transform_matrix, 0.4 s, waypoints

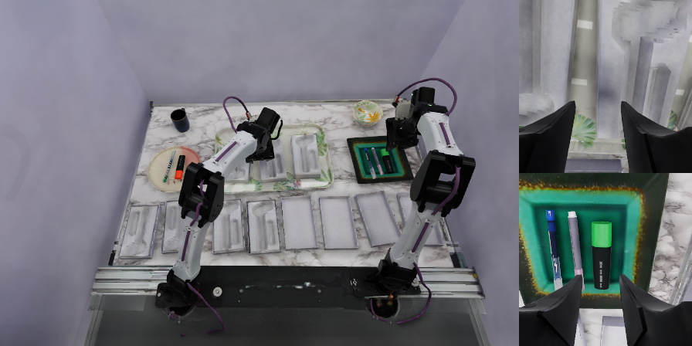R 446 -423 98, 40 1 -92, 2 -100 0, 39. L 446 62 71, 46 3 -89, 10 -100 2, 49. Camera -151 58 962, 51 1 -86, -4 -100 -3
right matrix: 0.916 0.020 0.402 0.446 0.017 -1.000 0.012 -0.423 0.402 -0.004 -0.916 0.098; gripper: 0.039
left matrix: 0.881 0.095 0.463 0.446 0.094 -0.995 0.025 0.062 0.464 0.022 -0.886 0.071; gripper: 0.049

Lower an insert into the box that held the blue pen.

right matrix: 0.916 0.018 0.400 0.446 0.015 -1.000 0.011 -0.423 0.400 -0.004 -0.917 0.099
left matrix: 0.876 0.049 0.480 0.467 0.084 -0.995 -0.051 0.049 0.476 0.085 -0.876 0.073
